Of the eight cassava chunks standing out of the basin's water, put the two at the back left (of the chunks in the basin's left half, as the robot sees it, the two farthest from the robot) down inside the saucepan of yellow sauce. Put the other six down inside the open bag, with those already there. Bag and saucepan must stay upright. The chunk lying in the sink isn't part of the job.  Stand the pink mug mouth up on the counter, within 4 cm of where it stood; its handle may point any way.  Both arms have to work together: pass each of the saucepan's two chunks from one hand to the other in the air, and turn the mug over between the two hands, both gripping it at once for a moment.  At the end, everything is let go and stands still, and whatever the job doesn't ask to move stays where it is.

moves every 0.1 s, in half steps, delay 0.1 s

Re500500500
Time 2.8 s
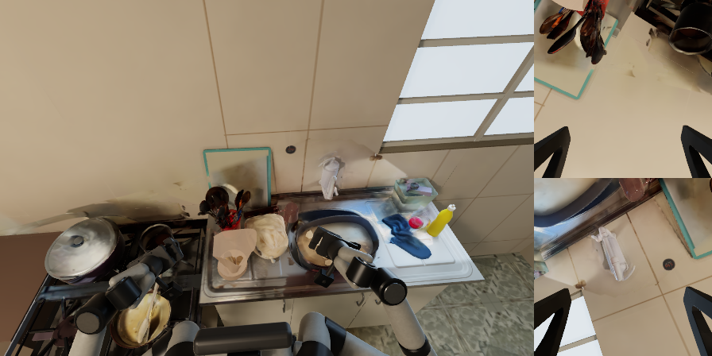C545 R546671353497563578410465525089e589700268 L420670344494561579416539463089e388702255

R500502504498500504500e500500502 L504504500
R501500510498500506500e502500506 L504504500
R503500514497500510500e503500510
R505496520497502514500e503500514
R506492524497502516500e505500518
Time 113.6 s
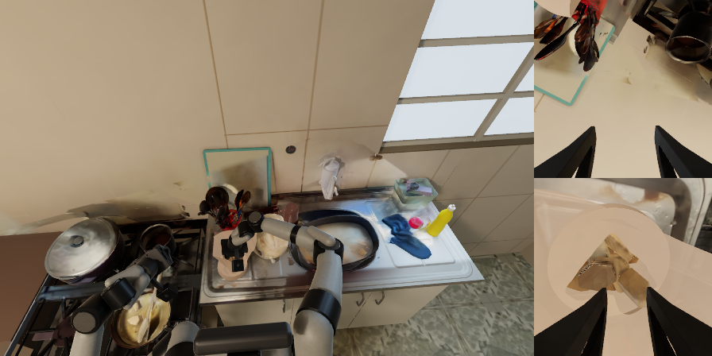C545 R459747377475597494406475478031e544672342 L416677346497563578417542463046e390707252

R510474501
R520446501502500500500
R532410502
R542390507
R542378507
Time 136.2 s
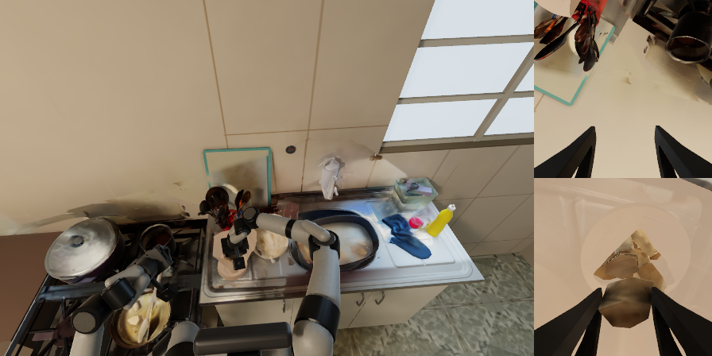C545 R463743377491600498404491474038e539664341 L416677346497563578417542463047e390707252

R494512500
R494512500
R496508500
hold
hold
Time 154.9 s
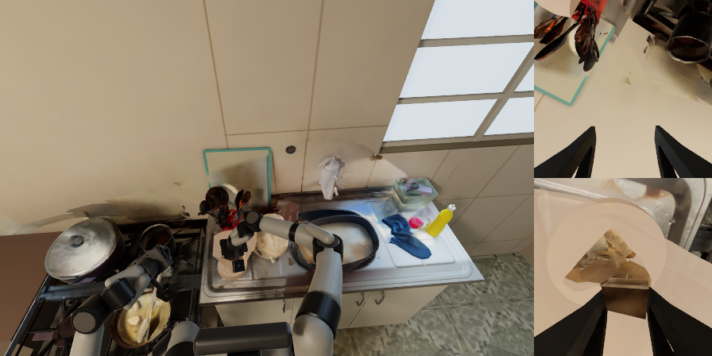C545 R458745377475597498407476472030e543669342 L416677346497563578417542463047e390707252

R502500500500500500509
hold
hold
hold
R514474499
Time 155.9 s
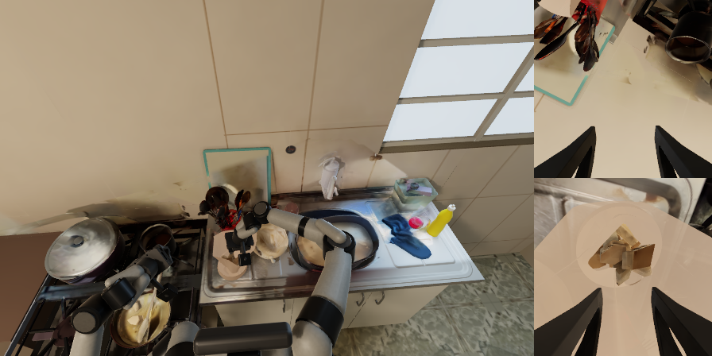C545 R468726376474597496407474472038e550657336 L416677346497563578417542463047e390707252

R572396507502506496500
R582404510502514496500
R569442511502516494500
R549476509502516494500
R530498498500512496500
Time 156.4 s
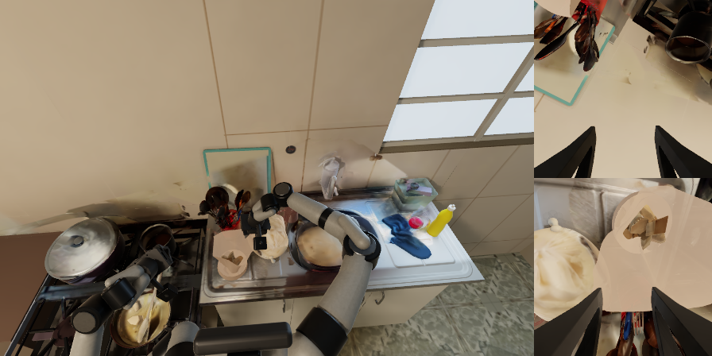C545 R483708379476597501405476481038e558645327 L416677346497563578417542463047e390707252

R524502498498510496500
R522496503500510498500
R520496503500508496500
R520498501500508496500
R518498501500508496500
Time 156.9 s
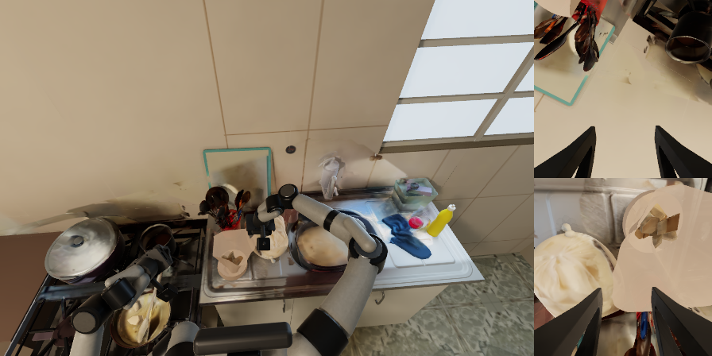C545 R487709379477597501403477488038e560644324 L416677346497563578417542463047e390707252

R518496501500506498500
R512496501
R508498499
R504498498
R504498498
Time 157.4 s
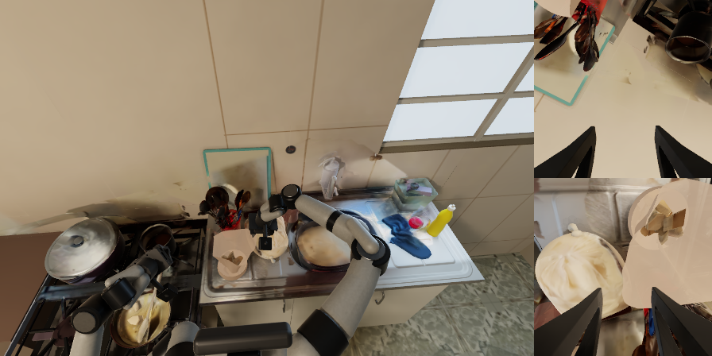C545 R489708380477597502403477491038e561643323 L416677346497563578417542463047e390707252

R502498498
R502498498
R504498498
hold
hold
hold
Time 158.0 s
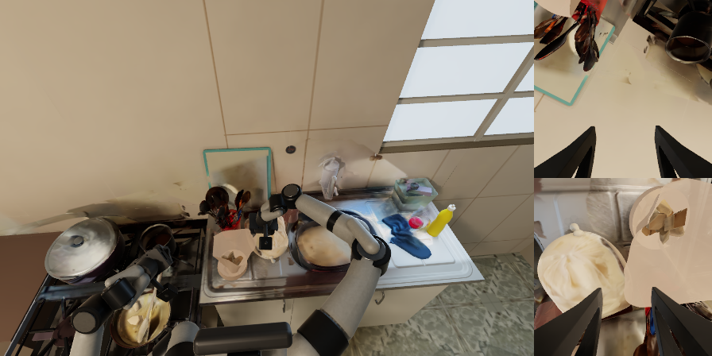C545 R489708380478597502403478491038e562643323 L416677346497563578417542463047e390707252

hold
R518502507496518500540
R537504517494534500540
R544502525492542501539
R536498527490540503519
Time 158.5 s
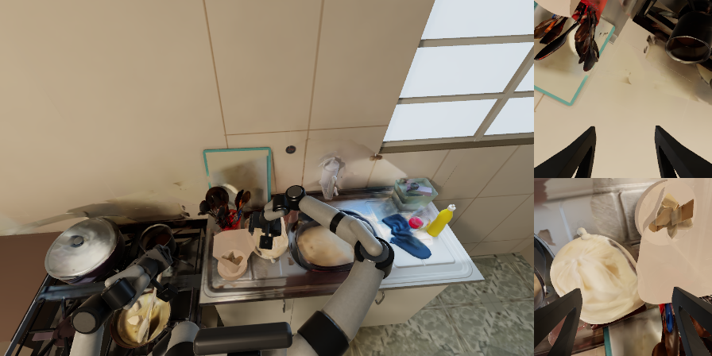C545 R493709381478598502403478506076e563642321 L416677346497563578417542463047e390707252

R526498528488540505508
R526500532488540505500
R524500532488540505500
R520500529487540507500
R520502529487540507500
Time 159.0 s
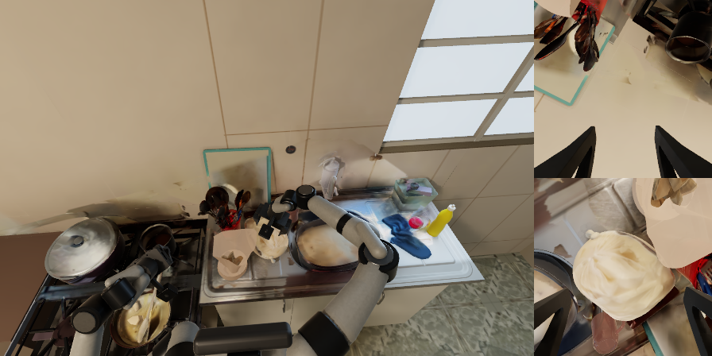C545 R499708387473596499412476540089e565642319 L416677346497563578417542463047e390707252

R520504531487540507500
R520504531487540507500
R518506527485538509500
R520506529485538509500
R520506531487540507500
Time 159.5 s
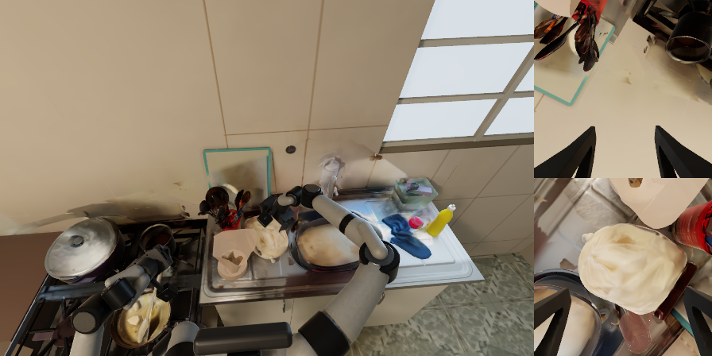C545 R503708395465594499434477572089e565643319 L416677346497563578417542463047e390707252

R518506531487540509500
R514504531489540511500
R516506535491540511500
R515504539493540512500
R517506543495542514500
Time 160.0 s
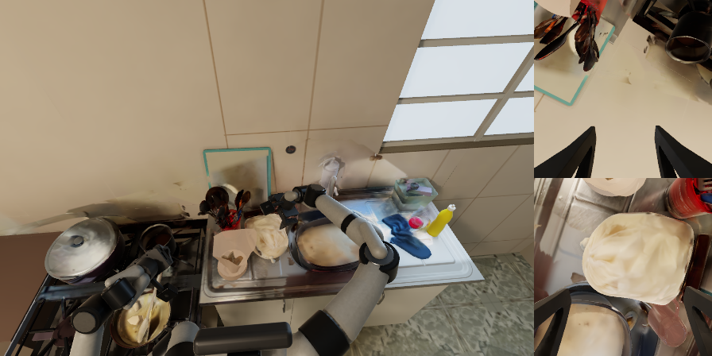C545 R507709399459591499460483590089e566644320 L416677346497563578417542463047e390707252

R515508543495542514500e510518507
R513506543497542514500
R517510543499542514500
R515512541499542514500
R517514541501542514500
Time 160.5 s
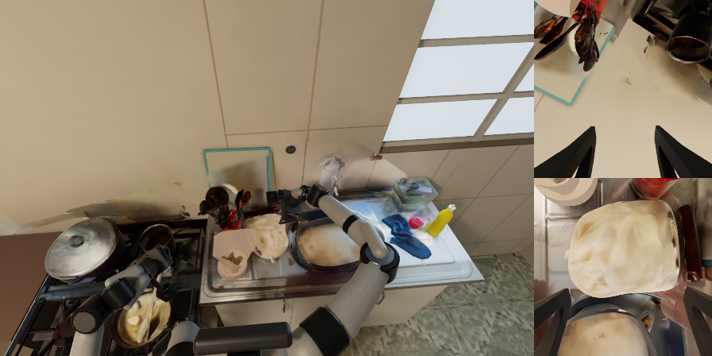C545 R510711407451587509494487599089e567647321 L416677346497563578417542463047e390707252

R521512546503542514500
R525514546503544514500
R525518546503544514500
R527518546505542514500
R527520546507542515500
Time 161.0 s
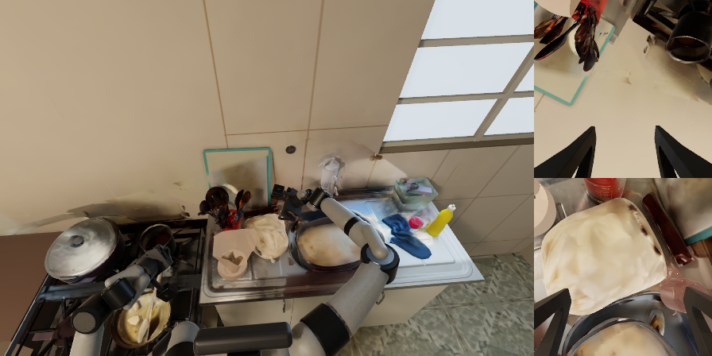C545 R513714416445579528532489594089e569651322 L416677346497563578417542463047e390707252

R529522546507544515500
R529524544505544512500
R529524542505542512500
R529526544505542514500
R531530546507542515500
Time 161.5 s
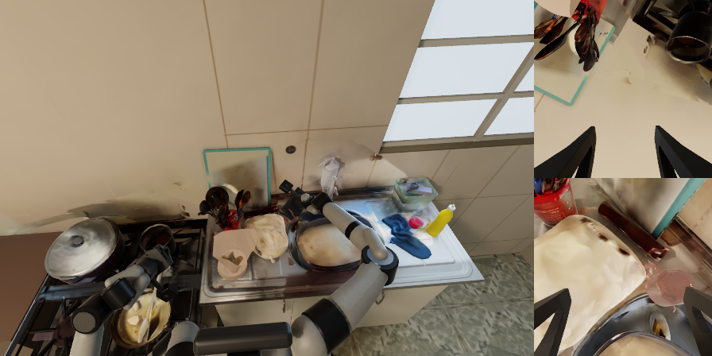C545 R518719426448570549563493577089e570657324 L416677346497563578417542463047e390707252

R531542552509536517500
R526550558511528519500
R521546546509520515500
R517552539509506513500
R513552545513494513500
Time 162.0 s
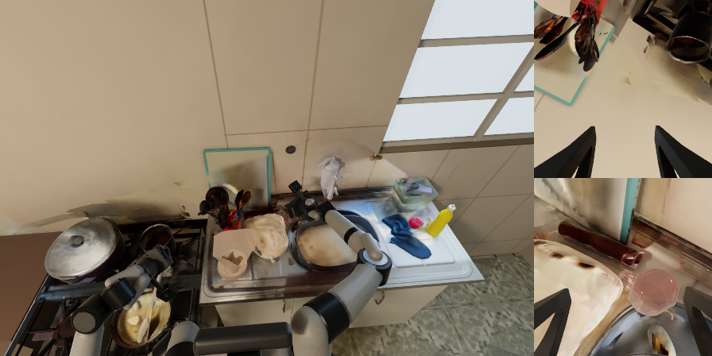C545 R524728436450560562577499564089e570667327 L416677346497563578417542463047e390707252

R513558543513488513500
R504552522507490509500
R499542518506492506500
R499532520508490507500
R503528522508492507500
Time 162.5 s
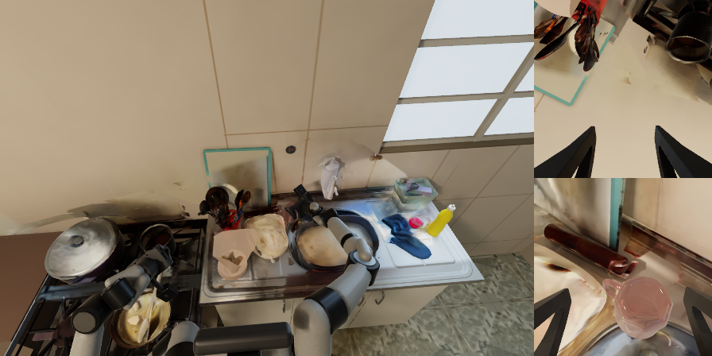C545 R527738444439548563571499570089e566679332 L416677346497563578417542463047e390707252

R501530514506492504500
R497530508504494502500
R497522508504496502500
R497516510504496502500
R499516510502496502500
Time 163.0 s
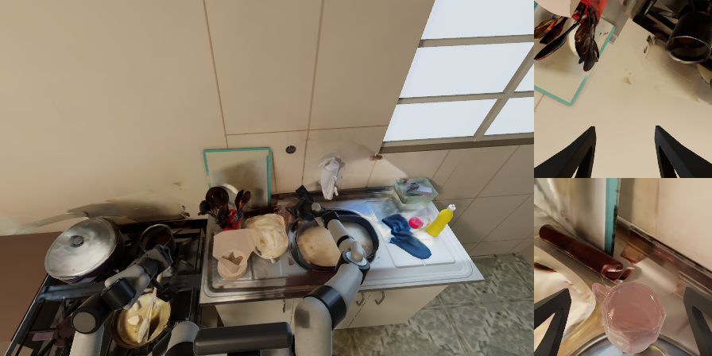C545 R527742447435545562568498573089e562684335 L416677346497563578417542463047e390707252

R499518508502496502500
R498518506504496502500e485526507
R498516502e494520504
R498514498
R500508500
